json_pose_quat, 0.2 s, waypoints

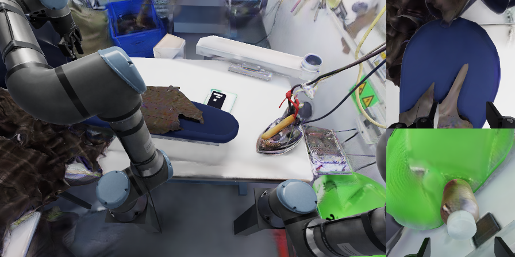R -44 -849 172, -17 -18 -97, 73 -68 0, 76. L 498 524 340, -14 0 -99, 99 0 -14, 59. Camera -187 40 953, 51 1 -86, 3 -100 1
{"right": {"position": [-0.044, -0.849, 0.172], "rotation": [0.051, 0.910, 0.395, -0.115], "gripper": 0.076}, "left": {"position": [0.498, 0.524, 0.340], "rotation": [0.051, -0.704, -0.707, 0.050], "gripper": 0.059}}

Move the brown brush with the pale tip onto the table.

{"right": {"position": [-0.049, -0.861, 0.132], "rotation": [0.050, 0.910, 0.395, -0.115]}, "left": {"gripper": 0.060}}
